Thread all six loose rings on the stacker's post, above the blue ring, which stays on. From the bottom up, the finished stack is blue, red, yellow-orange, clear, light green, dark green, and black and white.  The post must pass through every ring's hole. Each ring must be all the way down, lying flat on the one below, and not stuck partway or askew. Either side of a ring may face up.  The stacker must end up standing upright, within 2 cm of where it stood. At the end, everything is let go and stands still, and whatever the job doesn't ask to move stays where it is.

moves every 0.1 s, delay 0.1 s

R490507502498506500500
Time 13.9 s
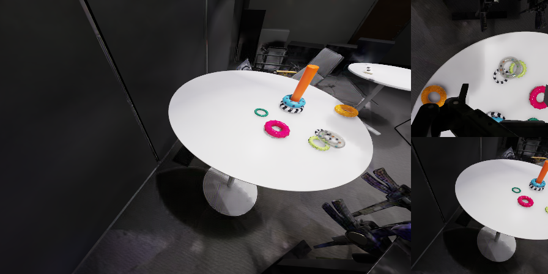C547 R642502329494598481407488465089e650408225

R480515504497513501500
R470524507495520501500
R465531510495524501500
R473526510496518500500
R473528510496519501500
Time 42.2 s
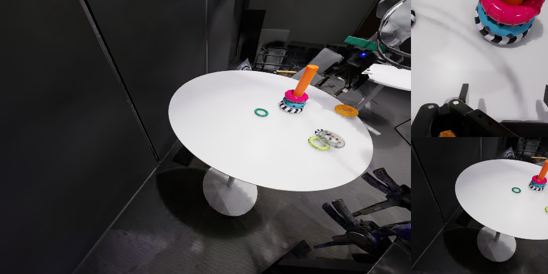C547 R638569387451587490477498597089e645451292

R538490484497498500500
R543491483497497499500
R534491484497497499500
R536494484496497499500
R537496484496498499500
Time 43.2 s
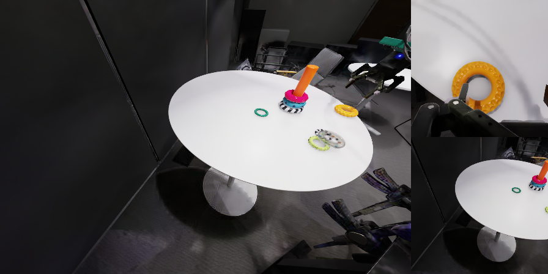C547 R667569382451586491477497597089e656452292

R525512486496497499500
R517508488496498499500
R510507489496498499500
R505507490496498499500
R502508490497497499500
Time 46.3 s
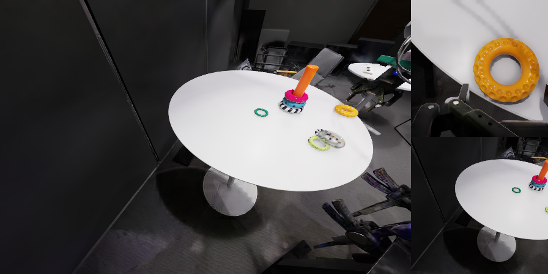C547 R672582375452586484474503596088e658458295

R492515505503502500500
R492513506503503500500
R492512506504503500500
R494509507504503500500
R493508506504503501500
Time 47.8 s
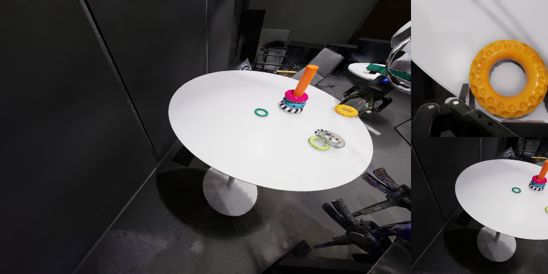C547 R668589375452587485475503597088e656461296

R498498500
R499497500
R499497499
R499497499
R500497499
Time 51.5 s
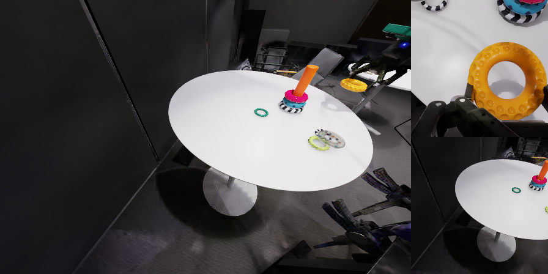C547 R652555381450586490475496597079e650442287

R452448493496501498490
R455457493496501498490
R458465493496501498490
R462471493495501497490
R462477494495500497490
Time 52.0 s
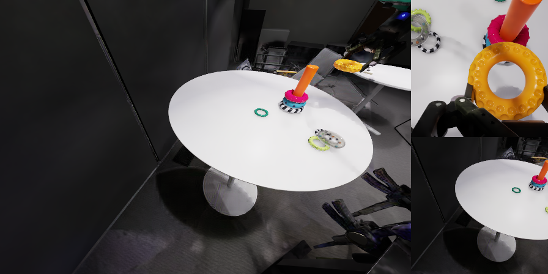C547 R633539382449586490475497597079e644435281

R460481496496500497490
R461483497496500498490
R460487500496501497490
R463490502497501497490
R470493504498501497490
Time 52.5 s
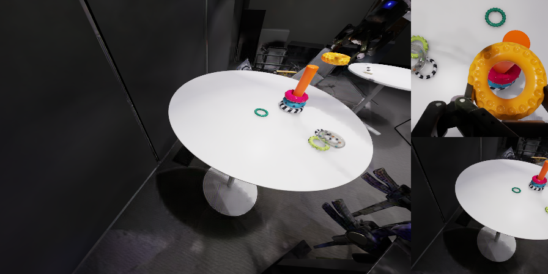C547 R617535382449585487474499597079e639433279

R475496506499501497490
R480498507499502497490
R483500508499502497490
R489500508499502497490
R492503509499502497490
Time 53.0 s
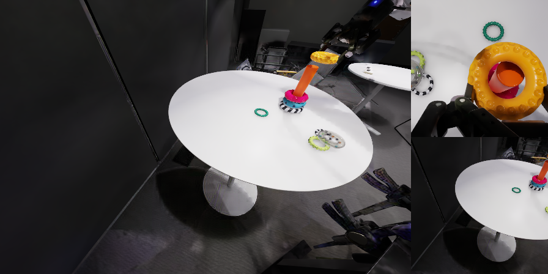C547 R608535381449585487474500596079e636433279

R494505510499502497490
R495508510499502497490
R495508510500502497490
R495509510500502497490
R495509510499502497490
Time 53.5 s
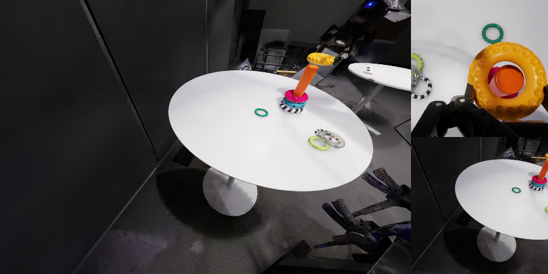C547 R606536382450585487474500597079e635433279

R496508509499502498490
R496507509499502498490
R497504510500502498490
R498502510500502498490
R498501510500502498490
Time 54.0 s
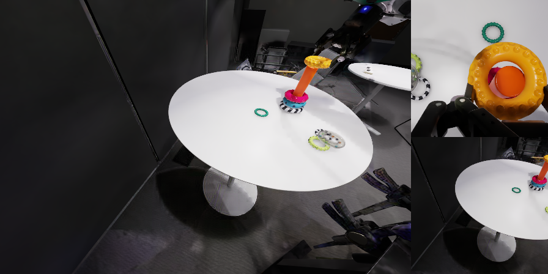C547 R605538382450586487474500597079e635434280

R498501509
R498501509
R498501508
R500502506
R501502504
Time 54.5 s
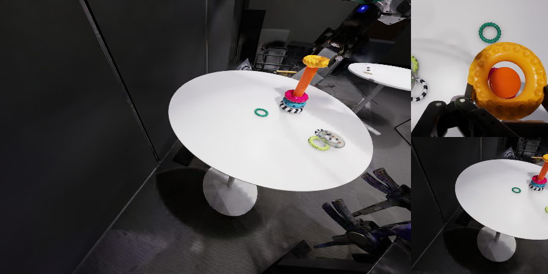C547 R604538384451586487475500597079e634435280

R503501502
R503500500
R503500499
R502499498
R501499498
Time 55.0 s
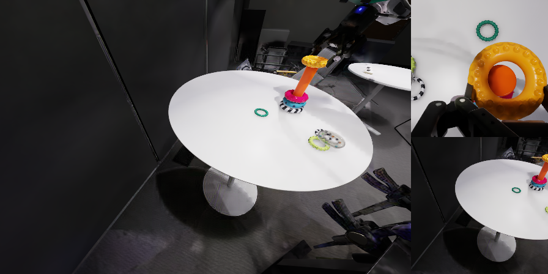C547 R604539385451586488476500597079e634436281

R500499497
R500499497
R500499497
R501499498
R501499498
R500499498
R500499498
R500499498
R500499498
R500499498
R500499498
R500499498
R500501498
R499503497
R499506498
R499509498
R499512499
R499515501
R498518503
R498519504
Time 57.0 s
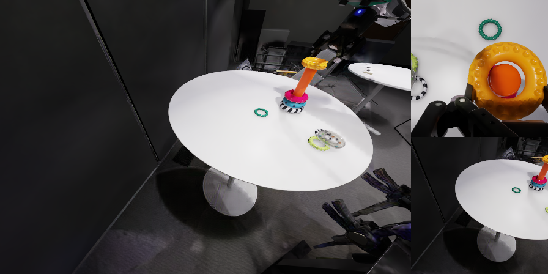C547 R605541383452587486475502597079e634437282

R498521505
R497522506
R497526507
R497529507503500501490
R496532507503500501490
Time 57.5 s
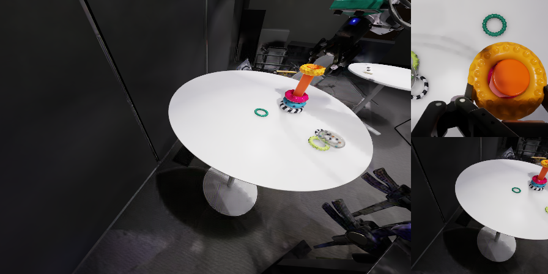C547 R605547382453587484475504597079e633439283

R496533508504500502490
R495533508504501502490
R496532508504501503490
R496530506504501503490
R497527506504501503490
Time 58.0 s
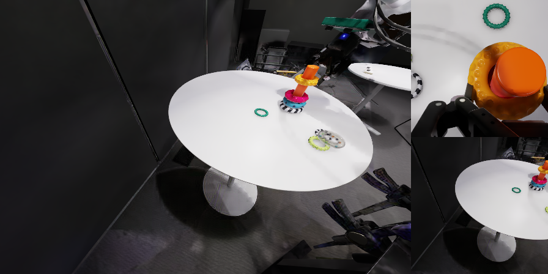C547 R605557382453587484475504597079e632443286

R497524506504501502490
R497517506504501502490
R497515505504501502490
R497514505503501503490
R497515505503501503490
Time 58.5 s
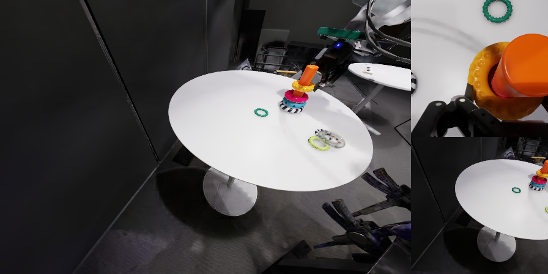C547 R605562382454587484475504597079e632445288

R497516505504501503490
R497517506504500503490
R497514506504501503490
R497511506504501503490
R497508506504501503490
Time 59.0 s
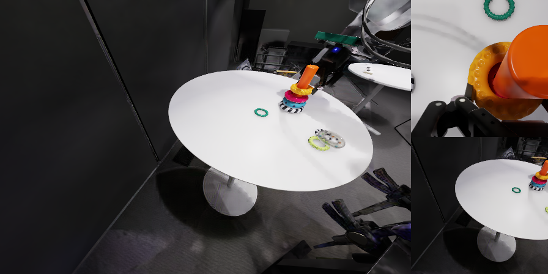C547 R605565382453587484475504597079e632446288

R498507506504501503490
R498506506504501503490
R498506506503501503490
R499506504502501502490
R499504503
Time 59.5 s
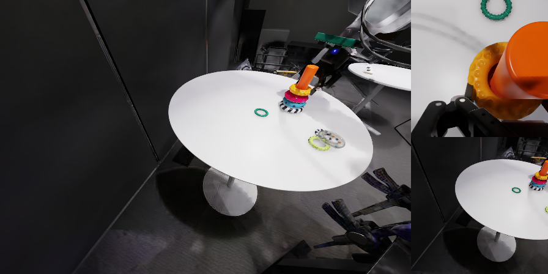C547 R605566383452586486475502597079e632447289

R499502502
hold
hold
hold
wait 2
R500499500500500500514
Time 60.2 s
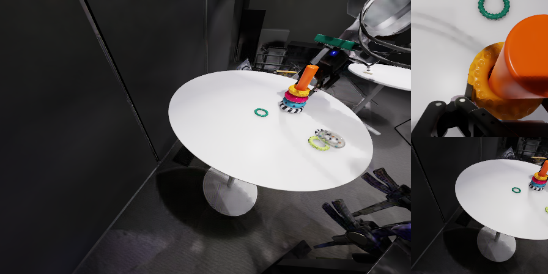C547 R604567383451586487476501597079e633447289

R500499500500500500510
R507495500500500500510
R513491500
R524486492
R533481484
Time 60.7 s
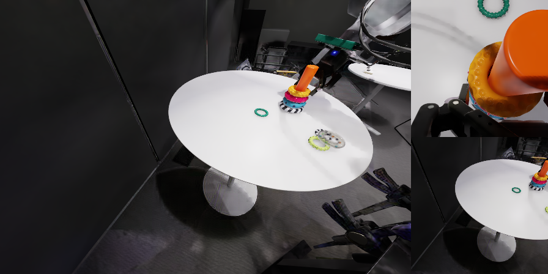C547 R606567384451586488476500597089e634446288

R534481468
R531483455
R526485448
R520489443
R517493442
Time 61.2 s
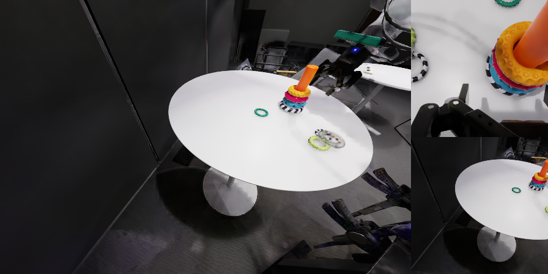C547 R617563374451586487476501597089e637439283

R515495442
R513498441
R511500441
R509500442
R506503443
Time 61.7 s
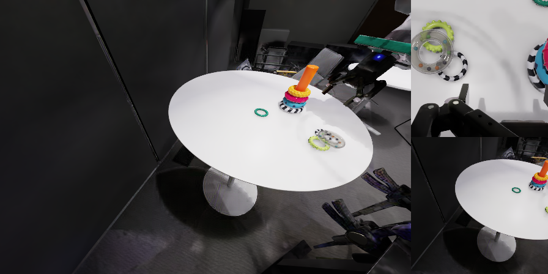C547 R622565355451586486475502597089e638430275

R503504445
R502506446
R499509450
R497509457
R496509464
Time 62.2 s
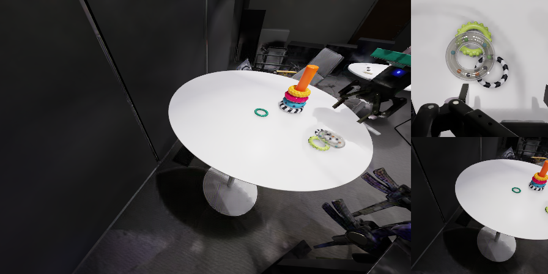C547 R622570337451586486476502597089e639424269

R496507472
R497502482
R496502488
R496502492
R495503493
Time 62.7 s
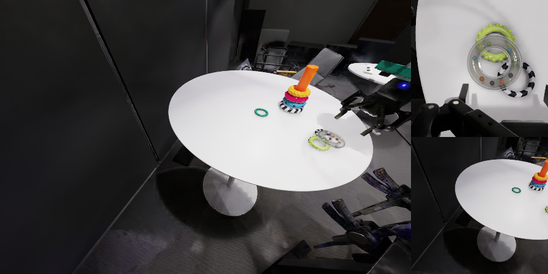C547 R621574330451586486476502597089e638423268

R495503494
R496504495
R496505495
R497506496
R498506497
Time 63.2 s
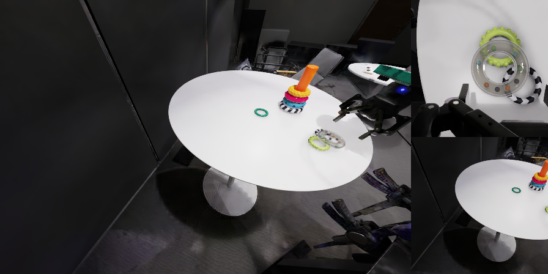C547 R619576328451586486476501597089e638423268

R499505498
R500503500
R500503501
R500502501
R500502501
R501502501
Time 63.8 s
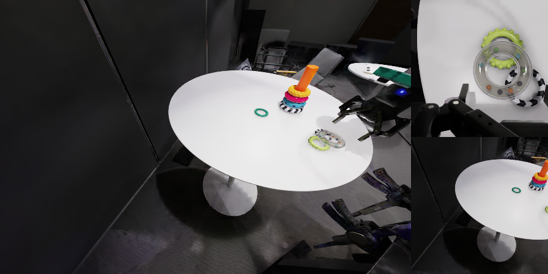C547 R618576327451586487476501597089e637423268

R501502501
hold
hold
hold
hold
